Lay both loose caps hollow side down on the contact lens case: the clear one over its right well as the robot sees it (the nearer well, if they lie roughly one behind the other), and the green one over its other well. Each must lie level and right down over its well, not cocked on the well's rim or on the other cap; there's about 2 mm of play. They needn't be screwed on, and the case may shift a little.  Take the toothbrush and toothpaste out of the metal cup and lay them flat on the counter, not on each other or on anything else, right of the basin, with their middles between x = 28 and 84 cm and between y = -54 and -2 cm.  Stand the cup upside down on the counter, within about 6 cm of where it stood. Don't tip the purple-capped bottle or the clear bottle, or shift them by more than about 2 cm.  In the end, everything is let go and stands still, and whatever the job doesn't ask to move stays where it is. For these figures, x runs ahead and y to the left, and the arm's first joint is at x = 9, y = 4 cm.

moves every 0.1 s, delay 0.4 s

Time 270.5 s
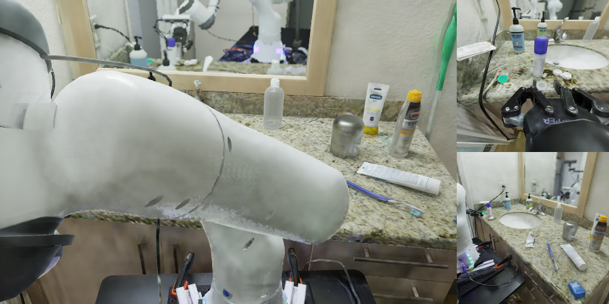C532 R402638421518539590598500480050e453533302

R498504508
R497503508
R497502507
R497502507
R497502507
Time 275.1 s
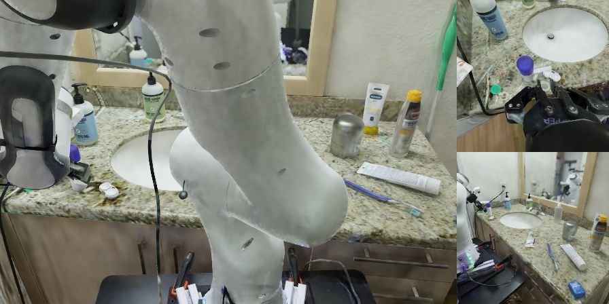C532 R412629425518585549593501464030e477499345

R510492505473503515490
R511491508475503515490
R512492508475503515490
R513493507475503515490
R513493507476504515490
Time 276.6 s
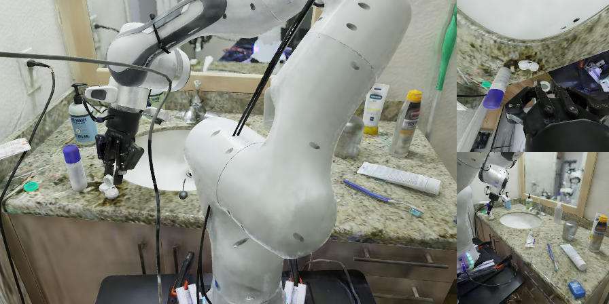C532 R429629422477589460583497445030e541519398

R513510516481506519490
R514510516481507519490
R514511517482507519490
R514511517483506519490
R512509518488505514490
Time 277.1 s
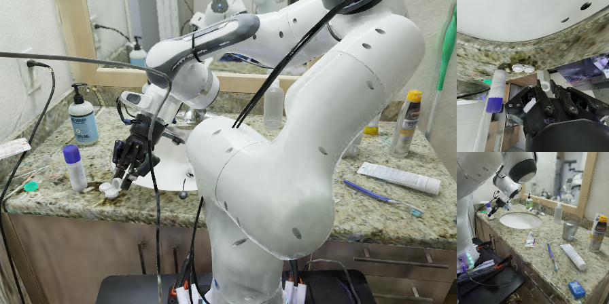C532 R433632421457568441579497439030e554536403

R511509518491504512490
R511509517494503509490
R512510517495503508490
R513512517497503506490
R514513516498503505490
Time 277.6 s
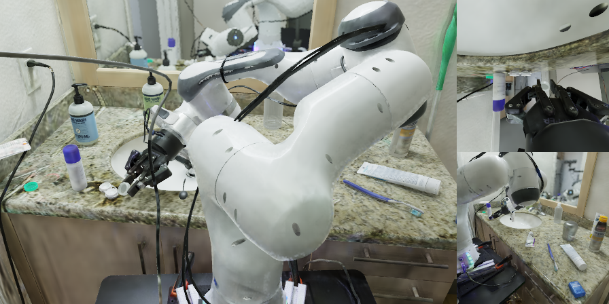C532 R436636421441541430575497434030e563555405

R514514516499502504490
R514512515500502503490
R513510516
R513508515
R514507515
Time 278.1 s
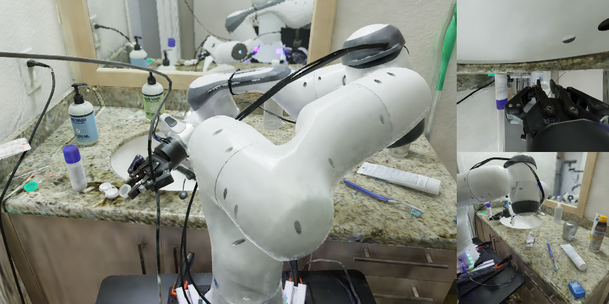C532 R436638422437531429574497433030e564563405

R514507515503501500490
R515507515503501499490
R513507512
R510505507
R507504503
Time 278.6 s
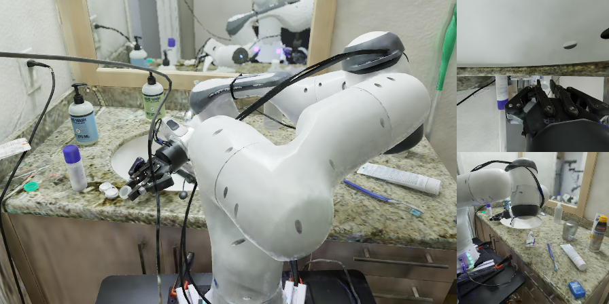C532 R436639422435529429573498432030e565566405

R504502500
R502501498
R500501498
R499500498
R498500497
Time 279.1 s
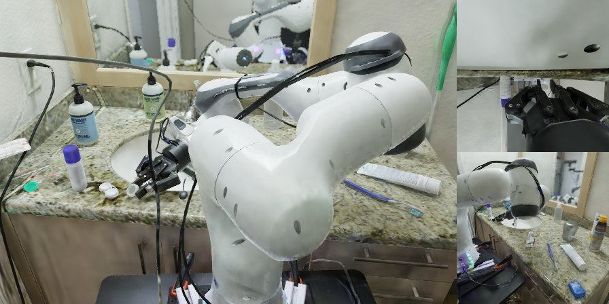C532 R439640426434530431572499431030e565565404

R497500498
R497500499
R498500500
hold
hold
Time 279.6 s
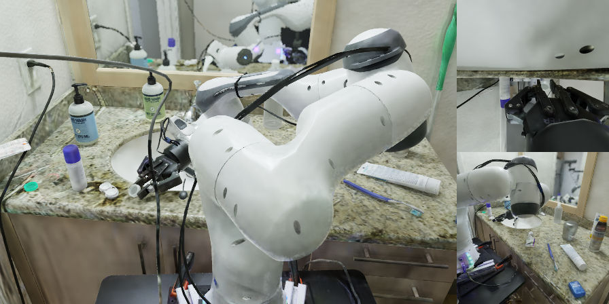C532 R440641426435531430573499431030e565564404

hold
hold
R499500501500500500521
R499500501500500500521
R499499501500500500521
R499498501500500500513
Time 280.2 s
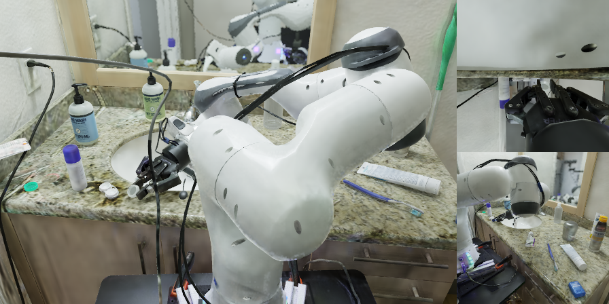C532 R439641425436531430573498432030e565564405

R499495501
R499491501502499499500
R500488501504496497500
R500486500506494495500
R502488498509490492500
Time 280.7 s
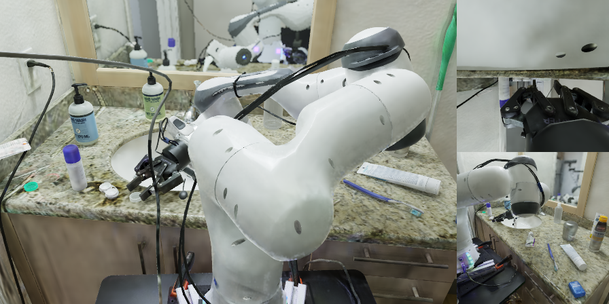C532 R439640425436531430573498432051e565564405

R504492497512486489500
R506497496515483486500
R507502497517481484500
R508504499519481483500
R509505501520481484500
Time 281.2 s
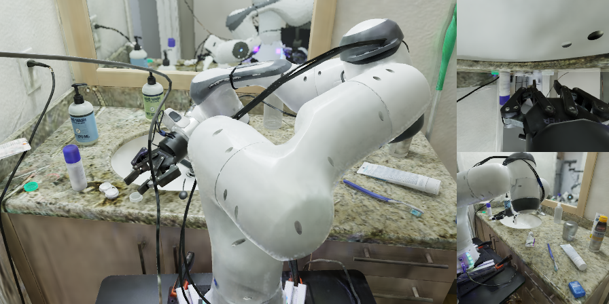C532 R438636426439536429576501435051e563559406

R511505502520481485500
R512505503521482486500
R512505503521482487500
R512505503522482488500
R512504503522482490500
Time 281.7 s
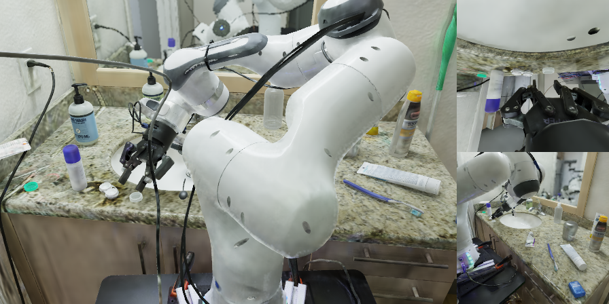C532 R437635425460558429588503453051e554547410

R511504504523482491500
R511504505523482493500
R509504506524482494500e491476489
R507504508525483497500
R505504508525483498500
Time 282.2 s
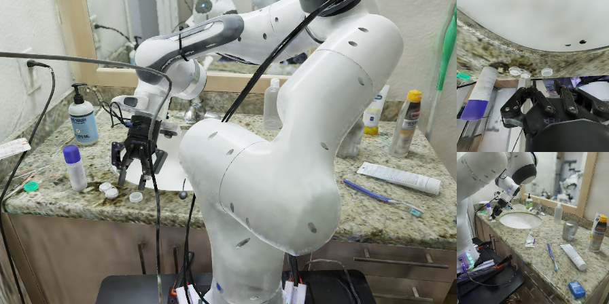C532 R438636425483578439597501475051e545536410

R505503508524483500500
R506502508524483501500
R506501509524483503500
R506501509524483504500
R506500508524483505500
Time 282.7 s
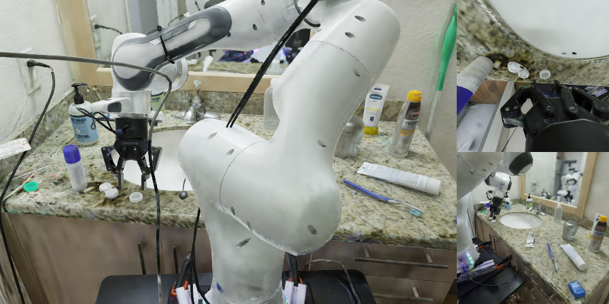C532 R439637425501593463600499501051e540527407

R505499508524484506500
R504498507517489506500
R503497506511494504500
R501497507506498504500
R499496509505499504500
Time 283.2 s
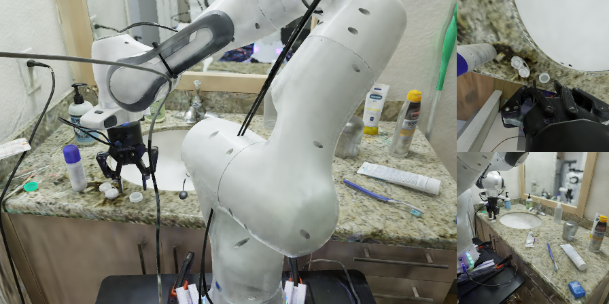C532 R440638426504599490597499524051e540520401

R498495509504500504500
R498495509504500504500
R499496507503501503500
R499497503
R498498500
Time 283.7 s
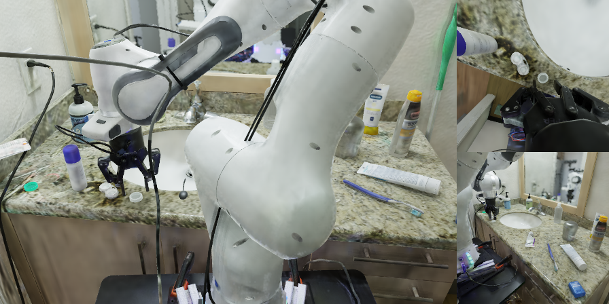C532 R441639425503600497596498530051e541517397

R497499498
R497500498
R498500498
R498500499
hold
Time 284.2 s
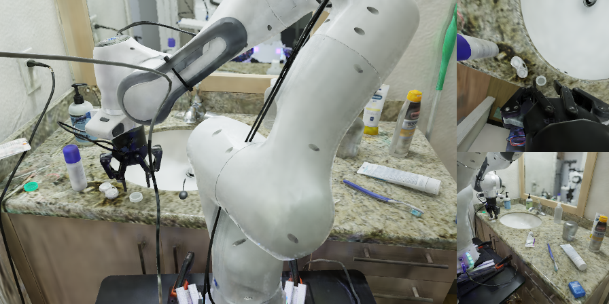C532 R441637427501600500595499530051e542517396

hold
hold
hold
hold
R501505500
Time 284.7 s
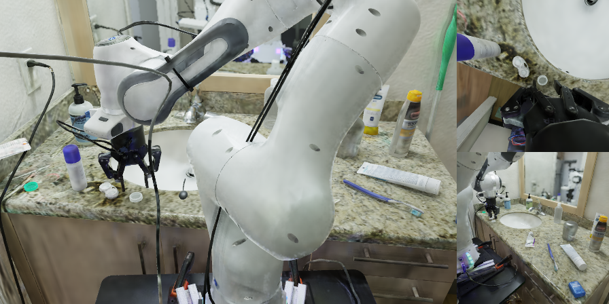C532 R440637427499600500596501529051e543518396

R501509499
R501509499
R500511498
R498511499
R497511499
R497512499
R497512499
R497512499
